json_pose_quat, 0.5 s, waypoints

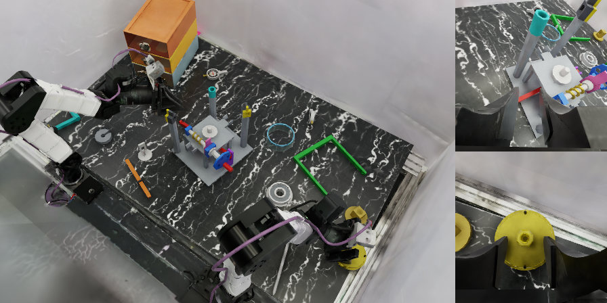R 305 -508 50, 31 -80 -51, -93 -37 2, 53. L 354 150 156, 74 -65 -20, -57 -75 34, 29. Camera -167 -423 1105, 42 31 -85, 60 -80 1
{"right": {"position": [0.305, -0.508, 0.050], "rotation": [0.283, 0.722, -0.486, 0.404], "gripper": 0.053}, "left": {"position": [0.354, 0.150, 0.156], "rotation": [0.324, 0.760, -0.144, 0.545], "gripper": 0.029}}

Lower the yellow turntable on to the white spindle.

{"right": {"position": [0.309, -0.509, 0.067], "rotation": [0.280, 0.723, -0.478, 0.412], "gripper": 0.000}, "left": {"position": [0.354, 0.150, 0.155], "rotation": [0.326, 0.762, -0.143, 0.541], "gripper": 0.030}}
